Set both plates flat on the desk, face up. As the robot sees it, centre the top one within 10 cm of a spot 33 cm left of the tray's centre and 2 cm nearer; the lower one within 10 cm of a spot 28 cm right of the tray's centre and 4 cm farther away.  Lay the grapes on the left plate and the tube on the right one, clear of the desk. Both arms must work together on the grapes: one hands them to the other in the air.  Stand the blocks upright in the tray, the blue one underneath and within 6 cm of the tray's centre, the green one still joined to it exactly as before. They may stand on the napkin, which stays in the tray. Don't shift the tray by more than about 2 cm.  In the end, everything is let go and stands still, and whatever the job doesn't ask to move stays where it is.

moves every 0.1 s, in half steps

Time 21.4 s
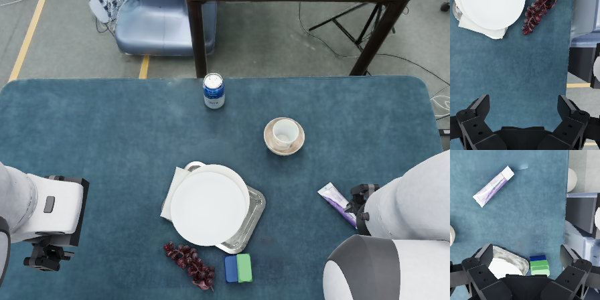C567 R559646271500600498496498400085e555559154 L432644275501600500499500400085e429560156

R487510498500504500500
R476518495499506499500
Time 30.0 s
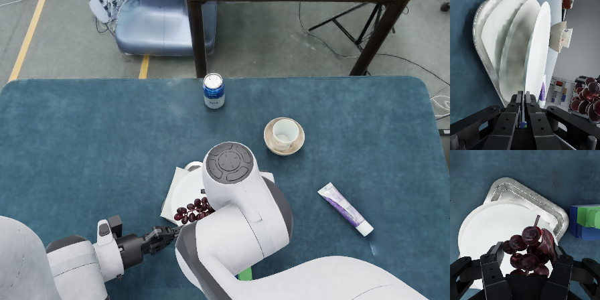C567 R503689292500600500502500400057e546554210 L473704282584537539527408528003e430564236

L442472496499506499500
L398484499499508499500
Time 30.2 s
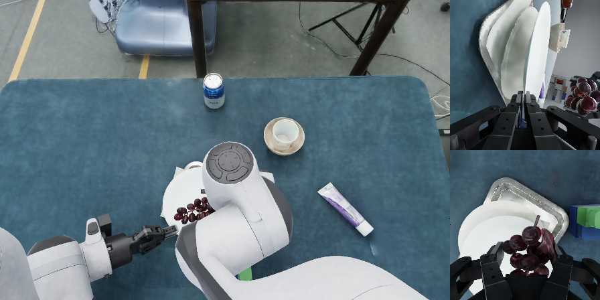C567 R503689292500600500502500400057e546554210 L465702282585537538528408528003e427562234

L378494501499510499497
L368502499499512499497
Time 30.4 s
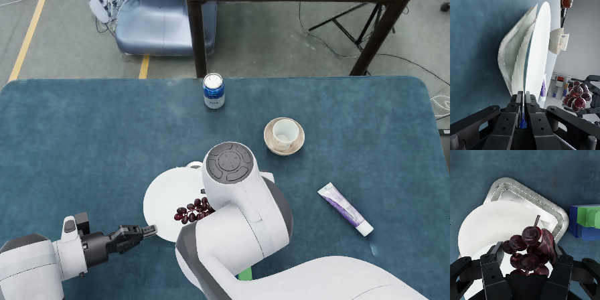C567 R503689292500600500502500400057e546554210 L451702282586537535529408527003e421563235

L370502500499514499497
L371502499499514499497
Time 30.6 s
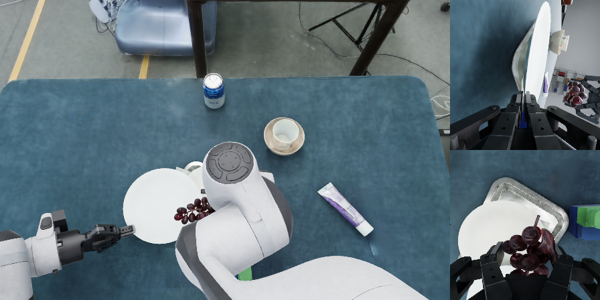C567 R503689292500600500502500400057e546554210 L437702282587537531530408526003e415566237

L371502499499514499497
L370504500499514499497
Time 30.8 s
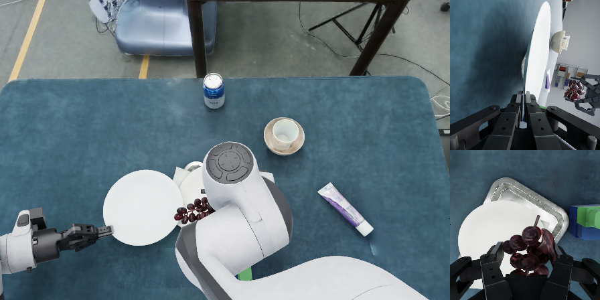C567 R503689292500600500502500400057e546554210 L423703282589537527531408524003e410570240

L370504500499514499497
L375502500499512499497
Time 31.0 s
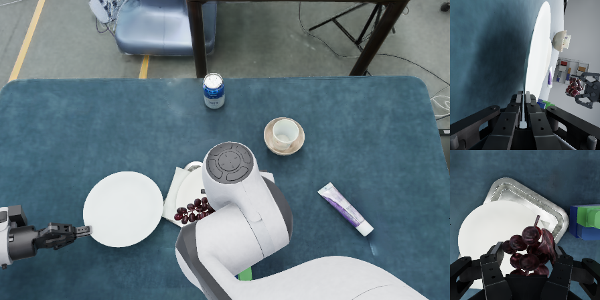C567 R503689292500600500502500400057e546554210 L410703282590537523532408523003e404574243

L381500501499512499497
L414500501500510500497
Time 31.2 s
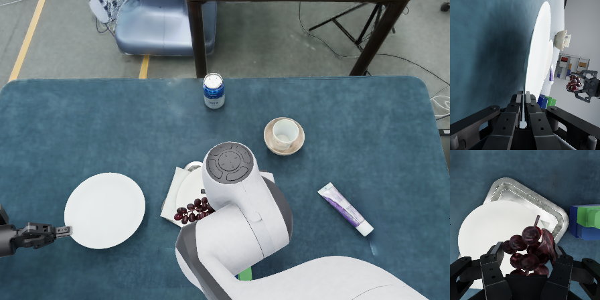C567 R503689292500600500502500400057e546554210 L398703282591537520532408521003e399579245

L445500502500506500497
L483500499
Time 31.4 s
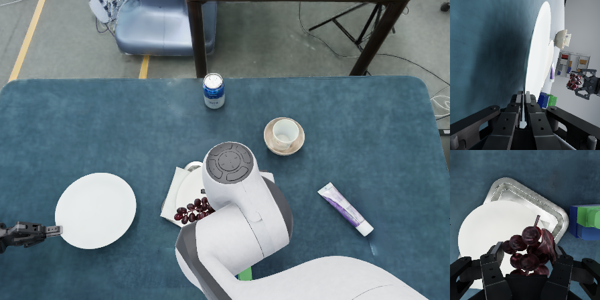C567 R503689292500600500502500400057e546554210 L393704283591536519533408521003e397581246

L496498498
hold
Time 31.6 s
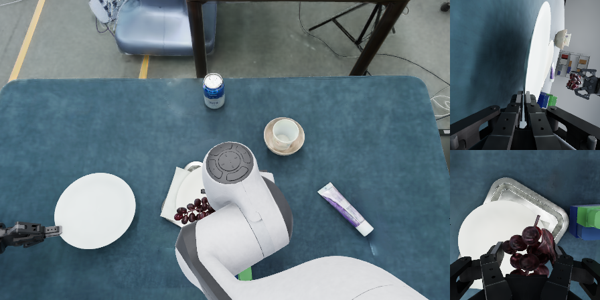C567 R503689292500600500502500400057e546554210 L393704282591536519532408521003e396581246

hold
L499504499497502503497
L497512497
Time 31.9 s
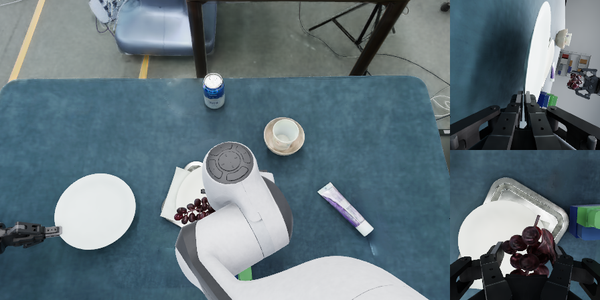C567 R503689292500600500502500400057e546554210 L393704282591537518533408521003e396581246

L494528497495500507497
L490542495493500510497
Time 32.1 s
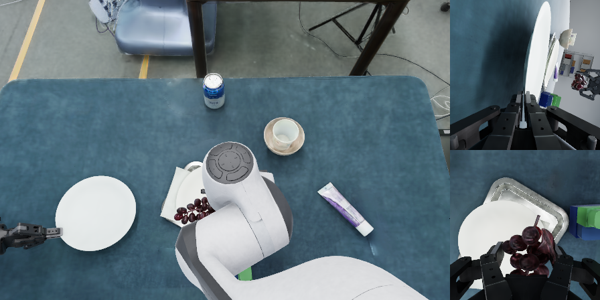C567 R503689292500600500502500400057e546554210 L392708281590540517536409523003e396582247

L492540497494500511516
L496532501494500511516
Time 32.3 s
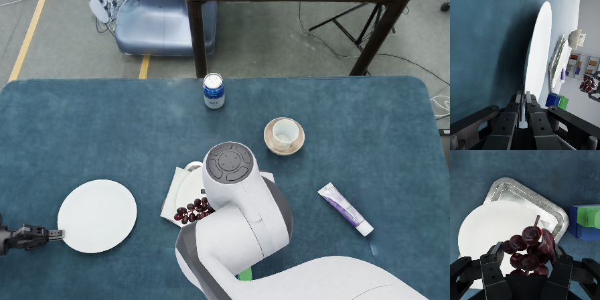C567 R503689292500600500502500400057e546554210 L392712281589543516539411525009e397584248

L492520497493500510515
L488514492494500508506
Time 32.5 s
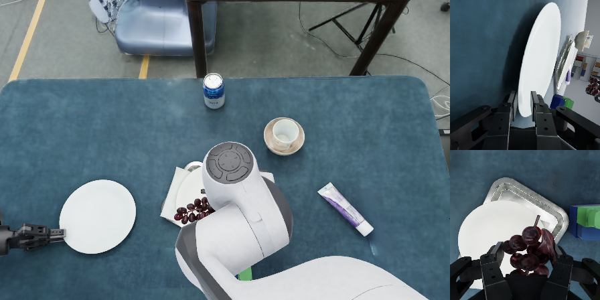C567 R503689292500600500502500400057e546554210 L391714281587547515542413527019e397584249

L478494485503504506500
L468476480508508506500
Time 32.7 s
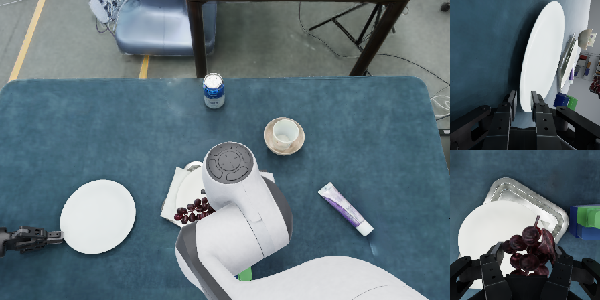C567 R503689292500600500502500400057e546554210 L388713279586548514544414524019e397583248

L486444485524522508500
L507424493538532509500
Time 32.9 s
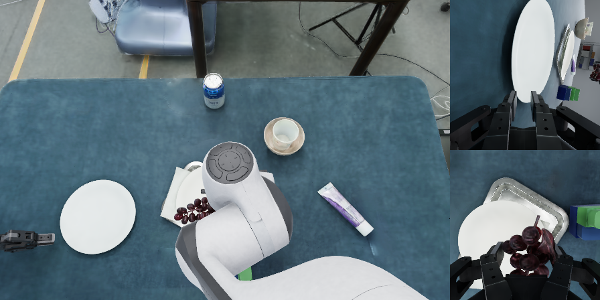C567 R503689292500600500502500400057e546554210 L387707278586549512548413509019e398579245

L559430505542538510540
L590446509546540512540
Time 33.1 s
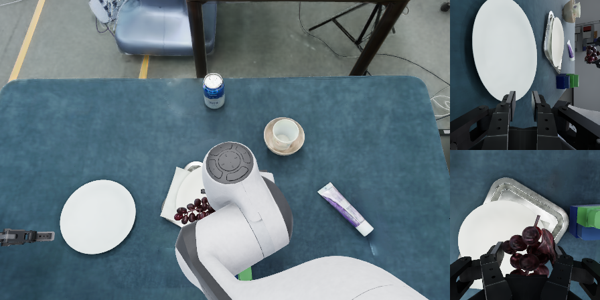C567 R503689292500600500502500400057e546554210 L394699279586550507551415487026e403572239

L616460513546540515540
L618460516548538513540
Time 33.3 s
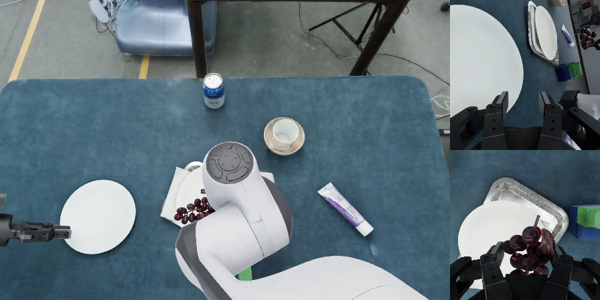C567 R503689292500600500502500400057e546554210 L406695281585553504551422463044e410565233

L615460516548538513540
L617462518548538513536
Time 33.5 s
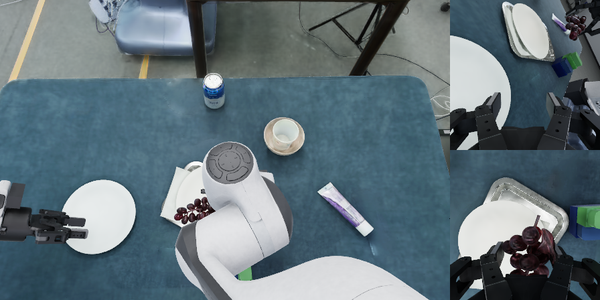C567 R503689292500600500502500400057e546554210 L419690283583556501546433442062e415560226

L618462519549538515527
L618462519548538513518
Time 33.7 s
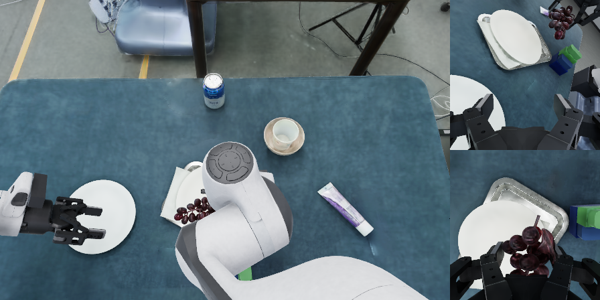C567 R503689292500600500502500400057e546554210 L432686285580560499539448424080e420556219

L617462518548538513509
L615462519549538512500
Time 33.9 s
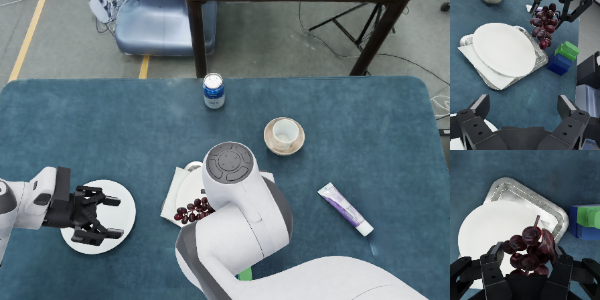C567 R503689292500600500502500400057e546554210 L444682287577564498528465411085e424554211

L615462519549538512500
L615464519546538512500
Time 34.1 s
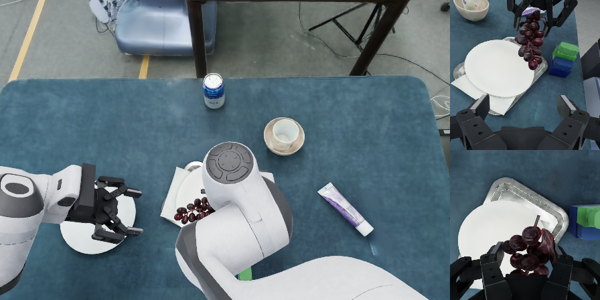C567 R503689292500600500502500400057e546554210 L457677289574567499514483403085e427552205

L608478517536528510500
L601492513528520507500
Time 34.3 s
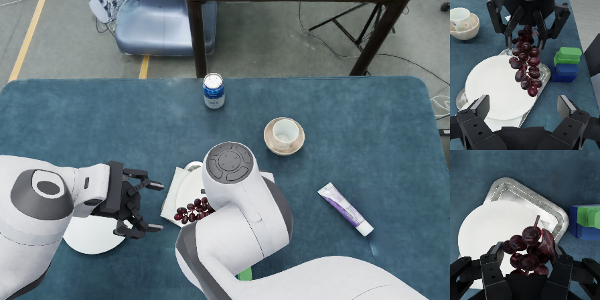C567 R503689292500600500502500400057e546554210 L468675291572570500504496400085e430552202

L588516504514510503500
L582526503
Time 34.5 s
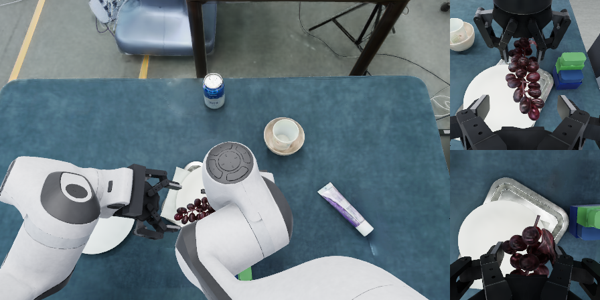C567 R503689292500600500502500400057e546554210 L478677291571570500501499400085e432552204

L568536506
L556536508
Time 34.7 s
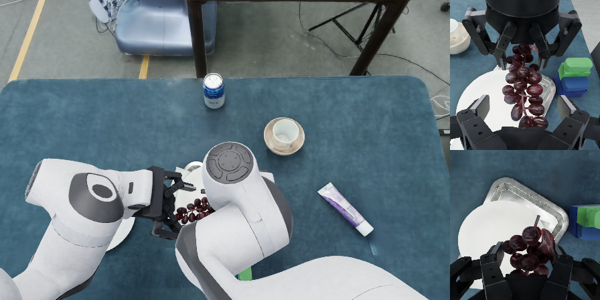C567 R503689292500600500502500400057e546554210 L485681291571570500501499400085e434553208

L537528504
L525524504
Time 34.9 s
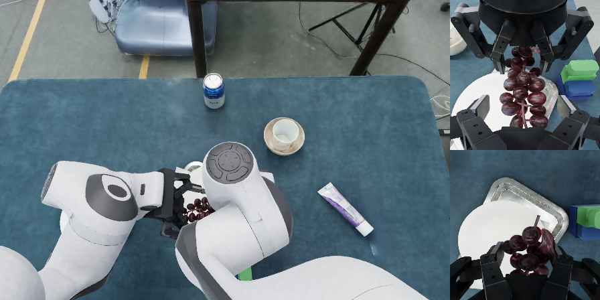C567 R503689292500600500502500400057e546554210 L488684291571570500502499400085e435553211

L511512503503500500460
L506506503503500500460
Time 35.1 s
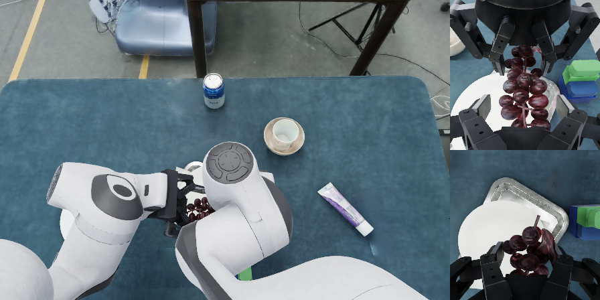C567 R503689292500600500502500400057e546554210 L489685291571570501501500400077e436554213

L501502501501500501460
L503500500501500501460
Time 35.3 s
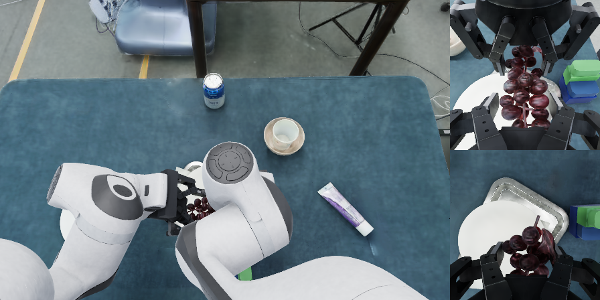C567 R503689292500600500502500400057e546554210 L490685292571570501501500400060e436554213

L503500500500500500460
L500500500500500500460
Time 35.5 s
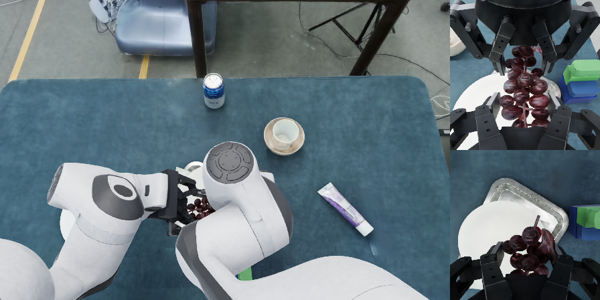C567 R503689292500600500501500400057e546554210 L490685292571570501501500400057e436554213

L500500500500500500460
L500500500500500500460
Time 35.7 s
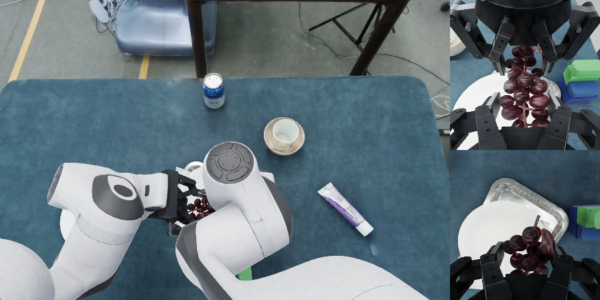C567 R503689292500600500501500400057e546554210 L490685292571570501501500400057e436554213

R500498500500500500528
R500498500500500500528
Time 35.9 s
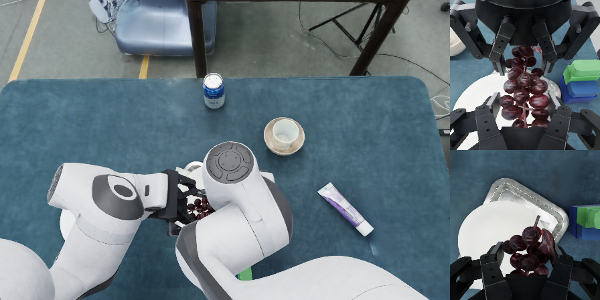C567 R503689292500600500502500400061e546554210 L490685292571570501501500400057e436554213

R500498500500500500528
R501498499500500500520
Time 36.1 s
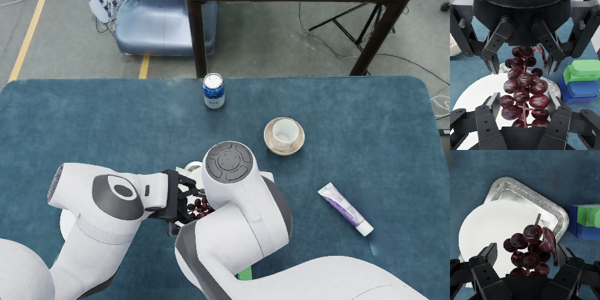C567 R503689292500600500502500400079e546554209 L490685292571570501501500400057e436554213

R514486498500500500511
R526474498
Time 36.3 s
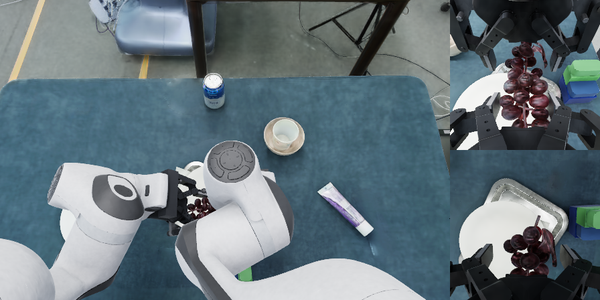C567 R504687292500600500502500400085e546554207 L490685292571570501501500400057e436554213

R551458499500504500500 L482500501
R567452499 L465502500
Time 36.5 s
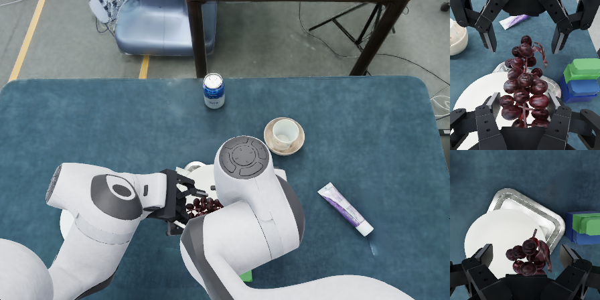C567 R510682292500600500500500400085e546553202 L488685292571571501502500400057e436554213

R589472499499514499479 L425508498
R598496500499524499479 L400510500499500496490
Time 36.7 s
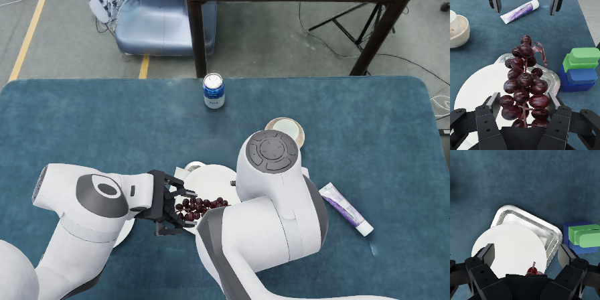C567 R520679292500600499493499400076e547552197 L479687292571570501502500400057e434554213

R606528503500532500483 L381518501499500493490
R612538506501538501493 L381526504500502492490
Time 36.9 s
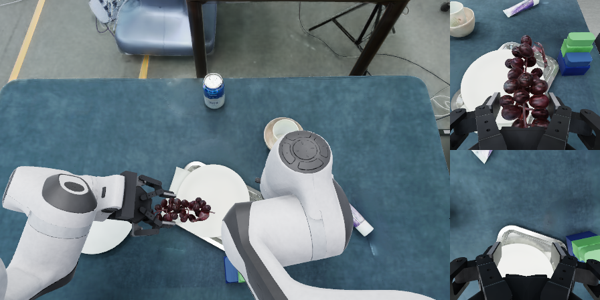C567 R532682293500600499479499402064e549552198 L466689292573568502502500400057e430555216

R615542503500540500500 L385532505500502492490
R613544505500538500500 L385528508500502492490
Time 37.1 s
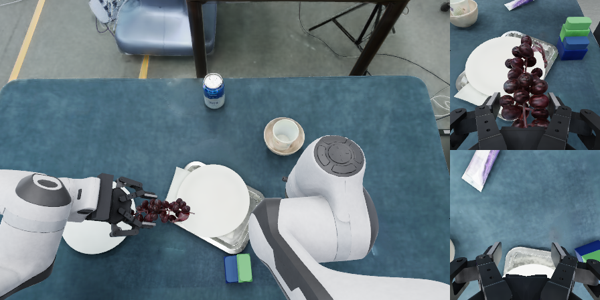C567 R544687293499600499464499407064e551552200 L454692293575566502502500400057e427556221

R612542506501538499500 L384526506499502493490
R610542505501538499500 L385526505499500493490
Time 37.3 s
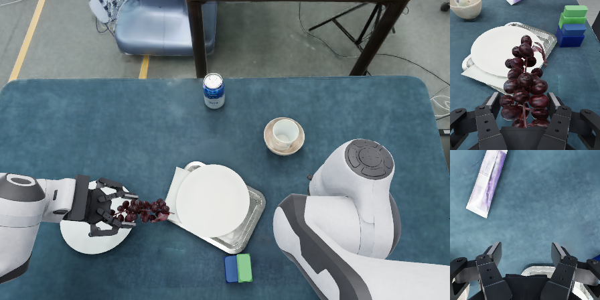C567 R556691293499600499451499413064e554553204 L441695293576565502502500400057e423559227

R610542505500538497500 L386528507500502492490
R613542508500538500500 L384528506500502492490
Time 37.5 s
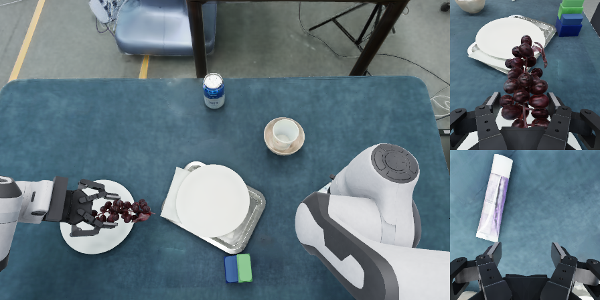C567 R568696293499600500438499421064e558554209 L429698294578562502502500400057e419563233

R607540507500536500500 L389526507499502493490
R600538506500534500500 L398524507499502493490
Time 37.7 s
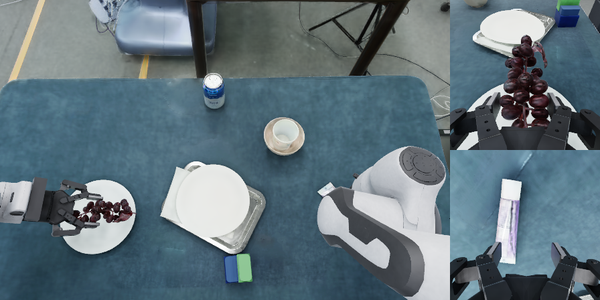C567 R580700294499600500428499431064e562555213 L417701294580561502502500400057e414567238

R568526506500522497500 L430516504500502494490
R542516505500514497500 L455512504
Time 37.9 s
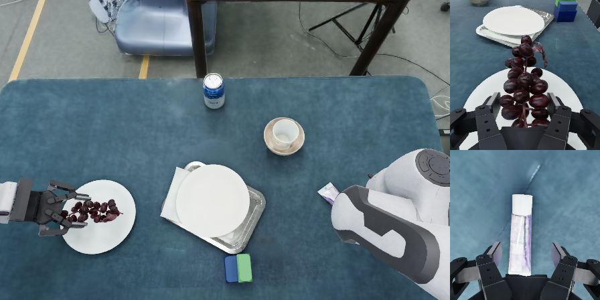C567 R586702294499600500423499436064e565556216 L410703295581559501502500400057e410571241

R514506503500506500500 L484502501
R504502502
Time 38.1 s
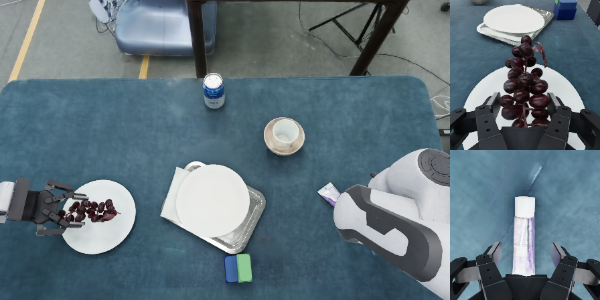C567 R587703294499600500422499437064e565557217 L408704295581559501501500400057e410571242

hold
hold
